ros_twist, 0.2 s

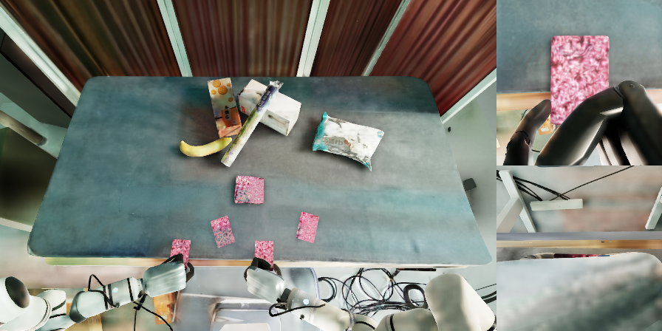R 254 -59 2, 42 -5 -91, 6 100 -3, 53, tips -22 88 134, -31 132 144, -30 81 87, -46 85 74, -65 86 72. L 266 201 2, 42 -1 -91, -7 -100 -3, 54, tips 6 87 136, 19 133 146, 23 83 92, 38 90 76, 56 92 67. Camera 194 -30 854, 42 1 -91, -2 -100 -2

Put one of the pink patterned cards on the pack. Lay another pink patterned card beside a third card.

right_twist: {linear: {x: 0.001, y: -0.001, z: 0.004}, angular: {x: -0.02, y: 0.01, z: 0.00}}
right_gripper: {position: 0.043}
right_thumb: {thumb_x: 0.000, thumb_y: 0.000, thumb_z: 0.000}
right_index: {index_x: 0.000, index_y: 0.000, index_z: 0.000}
right_middle: {middle_x: 0.000, middle_y: 0.000, middle_z: 0.000}
right_ring: {ring_x: 0.000, ring_y: 0.000, ring_z: 0.000}
right_little: {little_x: 0.000, little_y: 0.000, little_z: 0.000}
left_twist: {linear: {x: 0.001, y: 0.001, z: 0.005}, angular: {x: 0.01, y: 0.00, z: 0.00}}
left_gripper: {position: 0.043}
left_thumb: {thumb_x: 0.000, thumb_y: 0.000, thumb_z: 0.000}
left_index: {index_x: 0.000, index_y: 0.000, index_z: 0.000}
left_middle: {middle_x: 0.000, middle_y: 0.000, middle_z: 0.000}
left_ring: {ring_x: 0.000, ring_y: 0.000, ring_z: 0.000}
left_little: {little_x: 0.000, little_y: 0.000, little_z: 0.000}
